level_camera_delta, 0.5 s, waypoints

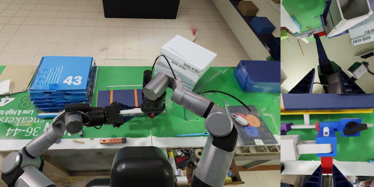R 97 785 425, 0 100 10, 100 0 8, 18. L -9 720 406, 88 35 31, -22 -29 93, 40. Camera 922, 3 81 59, 100 -4 0

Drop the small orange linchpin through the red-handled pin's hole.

R500500500500500500515 L499500500500500500499
